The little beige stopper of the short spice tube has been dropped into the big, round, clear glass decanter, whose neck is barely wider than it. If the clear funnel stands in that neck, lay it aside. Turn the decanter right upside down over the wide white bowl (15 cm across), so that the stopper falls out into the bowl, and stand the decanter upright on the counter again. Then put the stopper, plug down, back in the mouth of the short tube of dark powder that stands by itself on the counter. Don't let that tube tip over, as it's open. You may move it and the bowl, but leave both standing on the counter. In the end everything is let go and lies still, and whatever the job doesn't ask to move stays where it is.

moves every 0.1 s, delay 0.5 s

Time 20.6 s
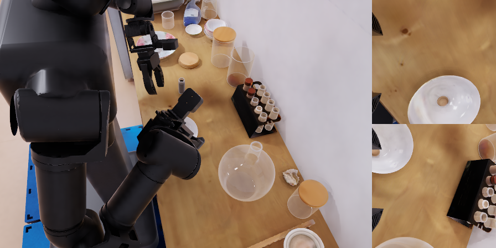C555 R510689378534582547572510431069e456661291 L478708437521589460472466410067e399628494

R494518515491492504500e540489513
R496517512491492503500
R493521513490491504500
R493519514491491503500
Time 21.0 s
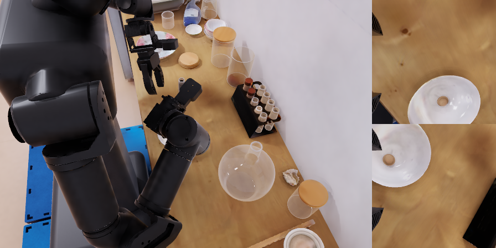C555 R505698384521591535579505439068e477659295 L478708437521589460472466410067e399628494

R496515510492493502500e530486519
R497513509493494502500e529484517
R498511508494494502500
R497509507495496502500
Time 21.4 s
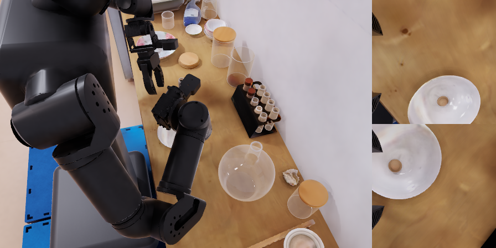C555 R502706390512596524586502449064e490656302 L478708437521589460472466410067e399628494

R498508505496497501500
R498506504497497501500e518486508
R498505503498497501500e521483506
R503504501497497499500
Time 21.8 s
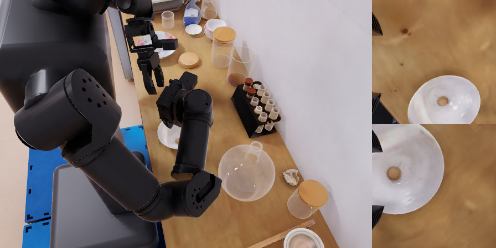C555 R500712394506599515590501457064e499652311 L478708437521589460472466410067e399628494

R500505501497498500500
R499504503498498500500
R499504503498498500500e516485508
R500503502e515485505
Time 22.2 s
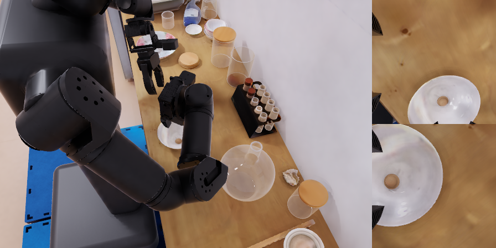C555 R499714396503599512592502460064e504649316 L478708437521589460472466410067e399628494

R504500499
hold
hold
hold
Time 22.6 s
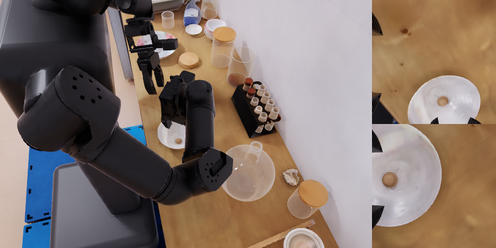C555 R498716397502600509592502462064e507646318 L478708437521589460472466410067e399628494

hold
R500503499499500500492
R500506499498500501492
R500514498496500501484
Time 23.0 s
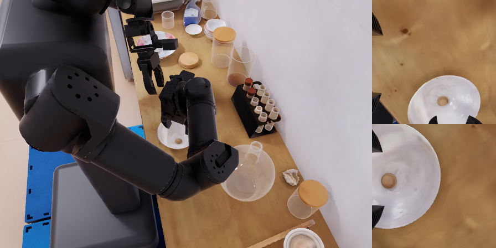C555 R499716397503600508593500463064e510643319 L478708437521589460472466410067e399628494

R499519498495499502484e507493513
R499521497495499502484e507493513
R503520496495500500484
R500520498497500501484
R499519499499500501487
R499514499499500500492
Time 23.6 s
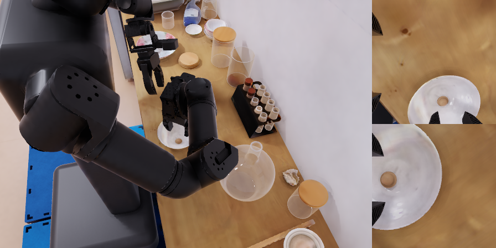C555 R497721396500600504593501463049e510643322 L478708437521589460472466410067e399628494

R498509499
R498504501
R498502500
R498501500500500500492
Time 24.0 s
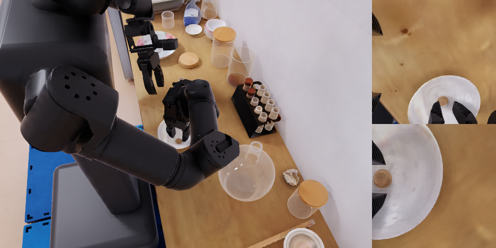C555 R499729396500600500593500463031e510643325 L478708437521589460472466410067e399628494

R498501500500500500492
R499501500500500500484
R499501500500500500487
R499501500500500501491
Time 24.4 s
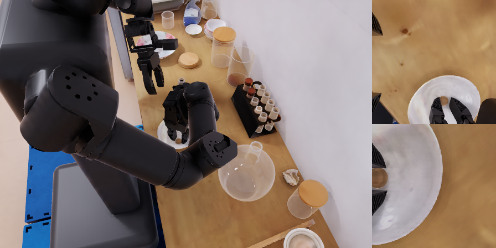C555 R499731395500600499593499463028e510644326 L478708437521589460472466410067e399628494

R499501500500500501494
R500500500500500500494
R500500500500500500495
R500493501500500500504
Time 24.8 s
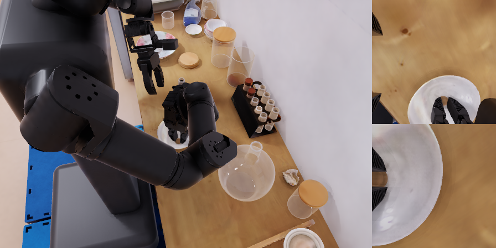C555 R499731395501600499593499463015e510644326 L478708437521589460472466410067e399628494

R500485502
R500470505
R502460506
R503465507e518477501
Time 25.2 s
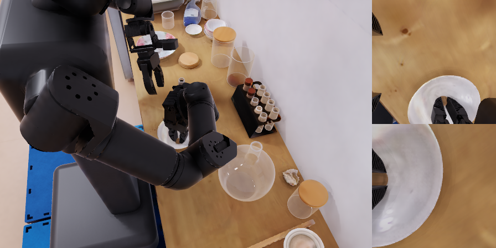C555 R498731395500600499593500463015e510643326 L478708437521589460472466410067e399628494

R503475505e518476502
R503488500
R502496499
hold
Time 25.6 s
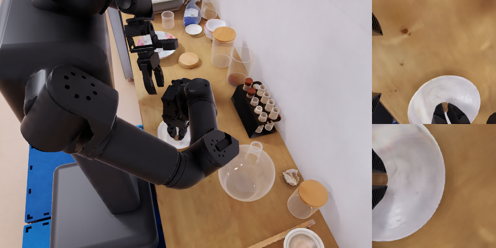C555 R497721396499600498593500463015e512641326 L478708437521589460472466410067e399628494

hold
hold
hold
hold
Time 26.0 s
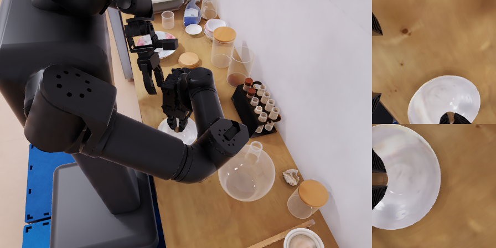C555 R498715397500600499593500463015e516635326 L478708437521589460472466410067e399628494

hold
R500499502502500501500 L501498500498500499495
R499497503504501501500 L502497499496501499495
R500494505509502502500 L504494499492502498493
R498492507513502504500e500499475 L507491499489503497495
R499489509516503505500e497501468 L508489501486504496494
R499486511518503505500 L509488500483505495500
R498486511519504506500 L509489501483505495494
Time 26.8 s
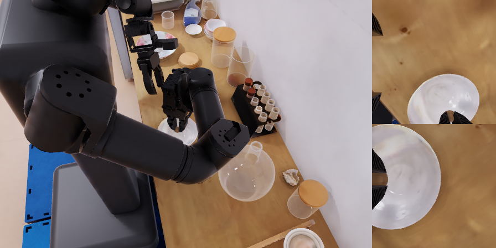C555 R498714398499600502593501462015e516635323 L478707436522588457471464411064e398627495

R498486511519504506500 L509489501483505496500
R498486510519504506500 L510488501483505496494
R498485510519504506500 L511488501483505495500
R498486509519504505500 L511488500483505495494
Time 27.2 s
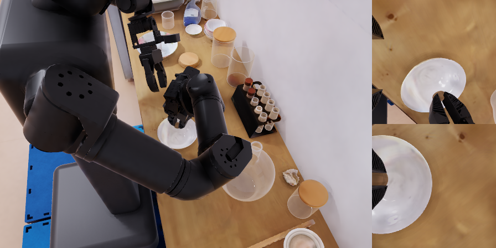C555 R498710402493597524591516461015e515636312 L482702435523575438462448424058e398624496

R498486510518504505500 L511489500483505496500
R497487509518504506500 L512488500483505495494
R498487509519504506500e475508476 L513487499482504495500
R498488508518504506500e474509479 L513487499482504495494
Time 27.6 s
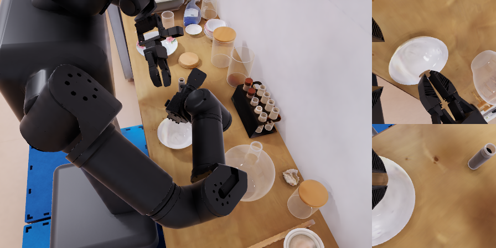C555 R497704406487586550586535463015e509638298 L485696434522554419452433443052e400623497

R497488509518504506500 L513487499482505495500
R498488509518504506500 L512488499484504495500
R498489508518504506500 L512490499487503496500
R500490508518505506500 L508493500491502497500
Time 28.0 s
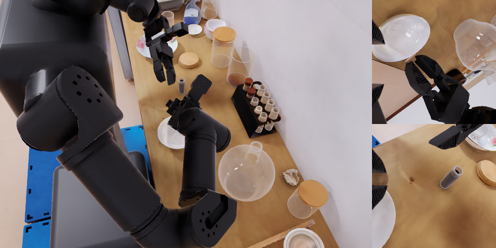C555 R497698411484567572581551471015e501639287 L489690433517529406444424466046e405629496

R500491507518504506500 L506495500494502498500
R500497503510502504500 L503498500497501499500
R500498504508503503500 L503500499
R500492507511503504500
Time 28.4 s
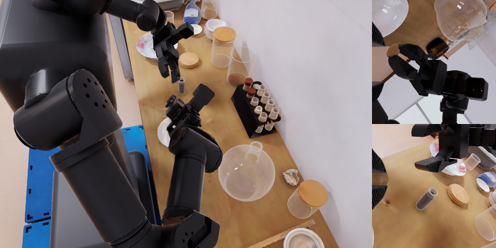C555 R496691416483543589575564483015e493642281 L492685433512505401438423488042e410638492

R498495505510502504500
R500499503506501502500e488509503
R500499503505501502500e489509504
R500497503506502502500
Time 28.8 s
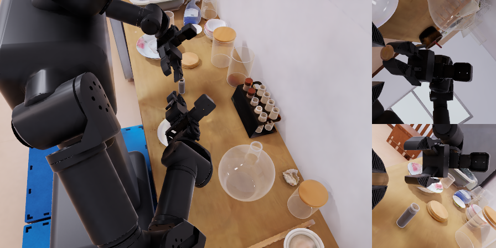C555 R496687418485524596570571493015e487645280 L494684433511500401436423493042e413641491

R500497503506502502500
R500497503506501502500
R501499503504501501500
R500500502503501501500
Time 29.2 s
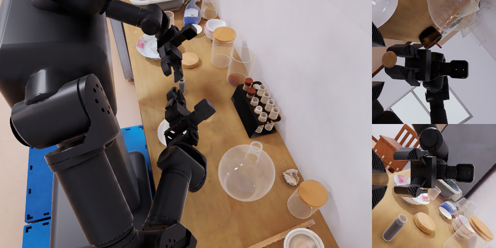C555 R496685420486512598566575500015e483649281 L494684433511500401436423493042e413641491

R500498502504501501500
R500499502503501501500
hold
hold
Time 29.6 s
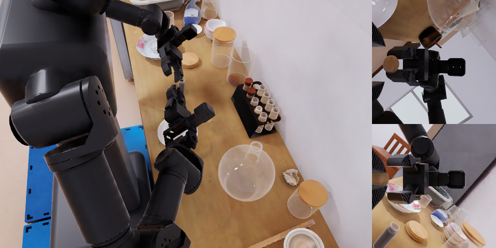C555 R496684421488504599565576505015e480651282 L494684433511500401436423493042e413641491

hold
hold
hold
hold
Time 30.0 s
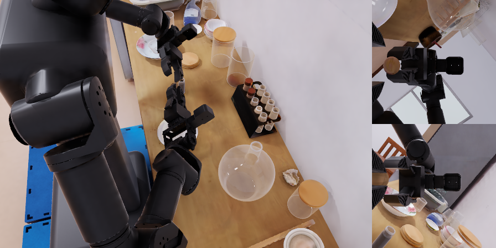C555 R495683421489500599564577507015e479652283 L494684433511500401436423493042e413641491

L500499496
L500499492
L501498483
L501498478
L500498478
L500498482
L499499487
L499499492
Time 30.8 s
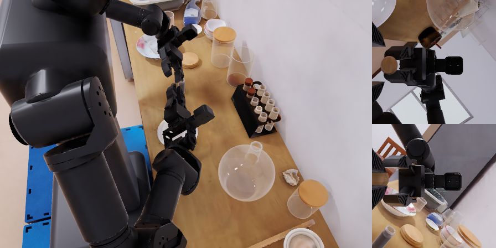C555 R496683421489500599564577507015e479652283 L495684430511501401436424492042e413642490

L499500496
L499500498
L499500499500500500492
L499500499500500500492
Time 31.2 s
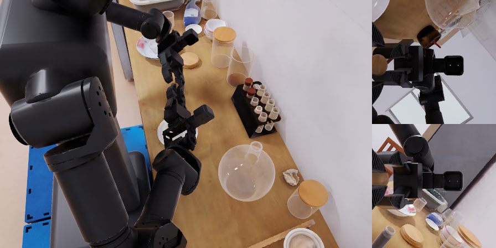C555 R496683421489500599564577507015e479652283 L495683423511500401436424493042e413643489

L500500500500500500484
L500500500500500500484
L500500500500500500484
L500499500500500500489
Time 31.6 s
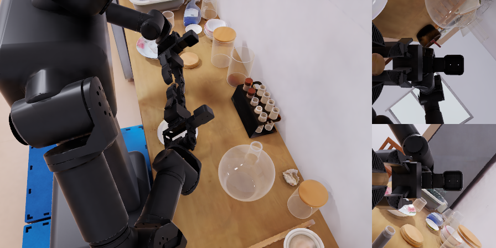C555 R496683421489500599564577507015e479652283 L495683422511500401436424493041e413644488

L500499499500500500491
L499499499500500500492
L499499499500500500492
R499500500500500500514
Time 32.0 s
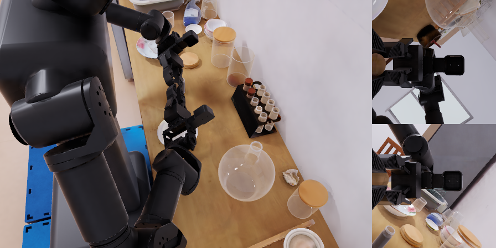C555 R496683421489500599564577507015e479652283 L495683422511500401436423493026e413644488

R499500500500500500510
R499500500500500500508
R499499500500500500505
R500499494500500500505 L499499503
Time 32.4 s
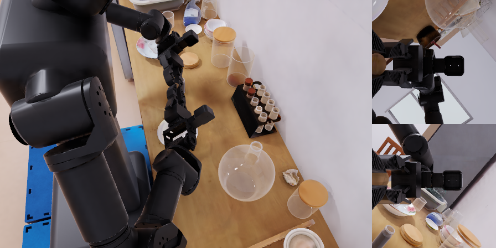C555 R496683421489500599564577507015e479652283 L495683422511501401436423492025e413644488

R500500487500500500505 L498499508501501500490
R502501475 L500502513505500502490
R503500467 L501504517507500503490
R504500471 L501502514506500502490
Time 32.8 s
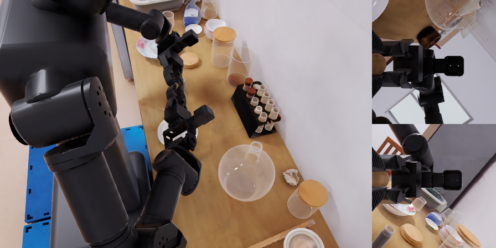C555 R496683421489500599564576507019e479651282 L495683422512501401436423492025e413643489

R503500471 L502503512509500503490
R503499467 L503504512513500504490
R503501471 L503503511512500503490
R502500480 L504503511514500504490
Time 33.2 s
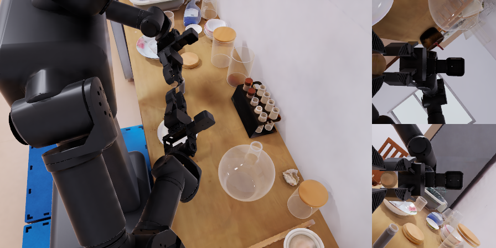C555 R496683412489500599564576507024e478648277 L494684426510505401438422489025e413641491

R501498484e493493491 L504505511517500506490
R502499490e494496494 L505503513519500506490e508489508
R500500496 L505503513519500506490e510493506
L506503513519500506490
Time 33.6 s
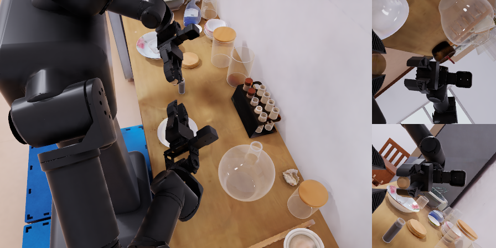C555 R498684400489500599564576507024e477642270 L495685430510520403442421478025e414636495

L506503513519500506490
L505503512518501506490
L506502512518501505490
L506502512518500505490
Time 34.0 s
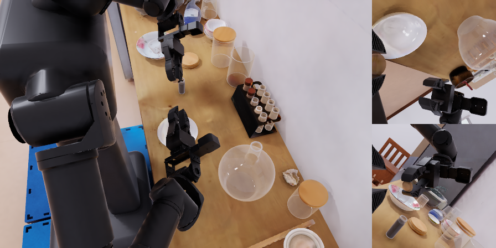C555 R499683397489500599564576507024e475640267 L495689434506545411451424458025e417632498

L506502512518500506490e532492504
L506502513518500506490e537471513
L507504522520500507490
L506505523520500507490
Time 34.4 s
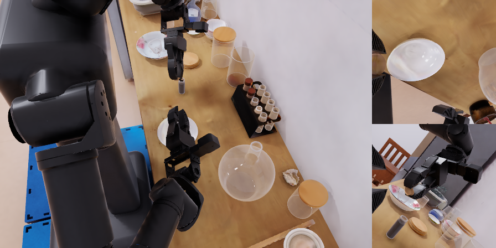C555 R498683396489500599564576507024e475640267 L496691439500568427458433438025e425630499

L506505521519500507490
L505504522519499507490
L505504520519500507490
L505505520520500507490
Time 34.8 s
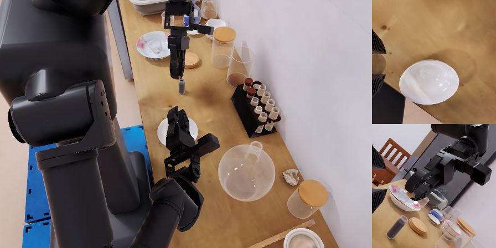C555 R498683396489500599564576507024e475639267 L497693444492584447464447423025e438625501

L505505520520500506490
L504505520519499506490
L504505520519499507490e531477489
L504510518517500506490e529483487
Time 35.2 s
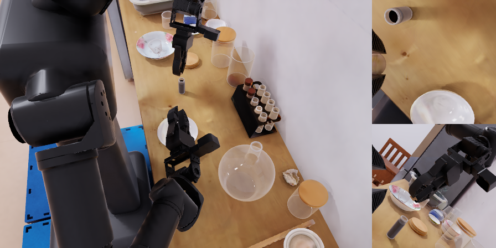C555 R498683396489500599564576507024e475639267 L497695451482594471468466411025e452616501

L504512516514500504490
L501509509508500503490
L502508505504500501490
L503509504
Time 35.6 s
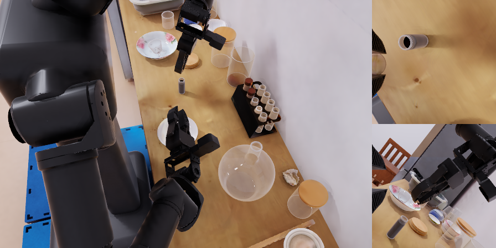C555 R498683396489500599564576507024e475639267 L498697457472596496471487405025e463610498

L501510503501499500490
L501507502e506497496
L502506502502499500490e507495496
L503502504
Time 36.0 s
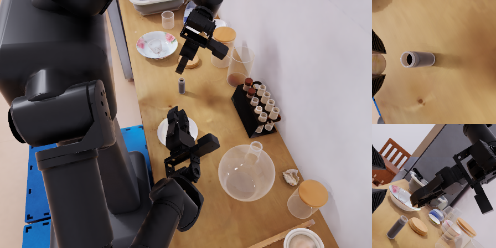C555 R498683396489500599564576507024e475639267 L499701461468594508470498405025e470608494

L502503502
L502504501
L502505501
L501505501
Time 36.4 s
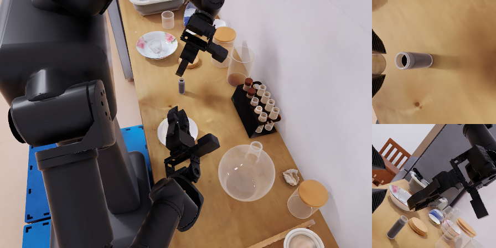C555 R498683396489500599564576507024e475639267 L499704462467594509471499404025e472608493

L502502501
L502501501e503495498
L502500501e503495499
L503499503
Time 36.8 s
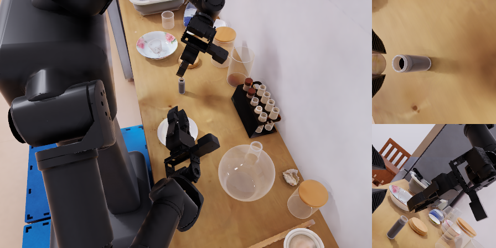C555 R498683396489500599564576507024e475639267 L499706462467594510471500404025e472608493

L502499501
L502499501
hold
hold
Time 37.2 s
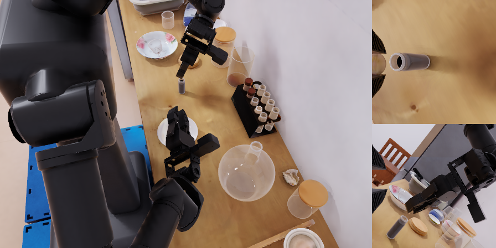C555 R498683396489500599564576507024e475639267 L499707462467594510471500404025e473608492

hold
hold
hold
hold
